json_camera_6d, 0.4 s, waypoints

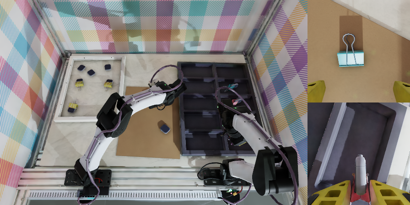R 384 162 919, 49 45 74, 29 72 -63, 19. L 17 -21 1049, -23 -4 97, 90 -39 20, 75. Camera 960, -1 -51 -86
{"right": {"position": [0.384, 0.162, 0.919], "rotation": [0.818, -0.531, -0.220, 0.294, 0.716, -0.634], "gripper": 0.019}, "left": {"position": [0.017, -0.021, 1.049], "rotation": [-0.366, -0.922, -0.124, 0.901, -0.385, 0.200], "gripper": 0.075}}

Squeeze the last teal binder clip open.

{"right": {"position": [0.416, 0.144, 0.911], "rotation": [0.747, -0.450, -0.489, 0.148, 0.830, -0.537], "gripper": 0.007}, "left": {"position": [0.003, -0.025, 1.045], "rotation": [-0.374, -0.905, -0.203, 0.870, -0.418, 0.261], "gripper": 0.076}}
